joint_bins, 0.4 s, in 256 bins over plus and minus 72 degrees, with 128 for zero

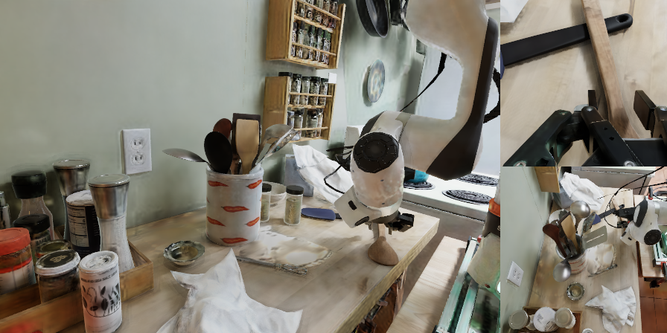R joints 16 4 19 -165 -58 126 -14, 247 14 39, 13 -73 -67, -98 -20 3, 43. Camera 47 725 338, 67 -71 -23, -72 -69 5

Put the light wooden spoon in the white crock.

128 133 127 130 125 128 132 123
